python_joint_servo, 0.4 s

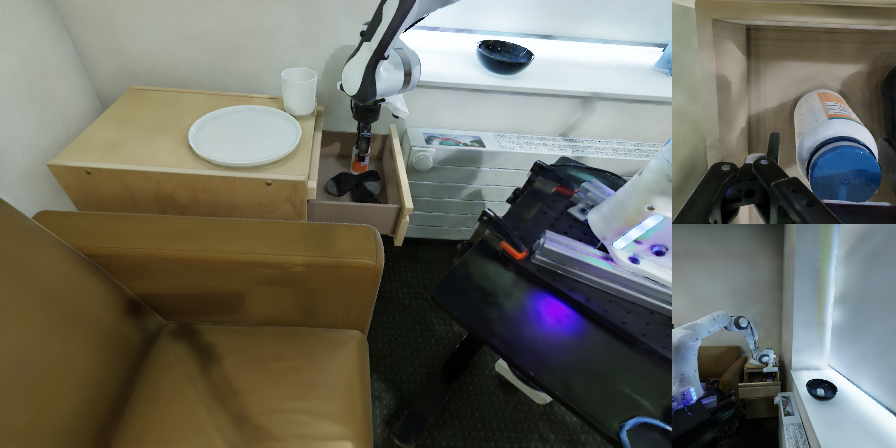R joints 6 61 -8 -97 17 157 -60, 622 -27 -72, 0 0 -100, -70 71 0, 71. Camera 103 627 484, 46 -51 -72, -70 -72 6
arm.servo_j([0.110, 1.070, -0.143, -1.694, 0.296, 2.745, -1.041])
arm.gripper.move(0.071)

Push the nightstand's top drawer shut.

arm.servo_j([0.098, 0.764, -0.147, -1.988, 0.304, 2.753, -1.094])
arm.gripper.move(0.031)
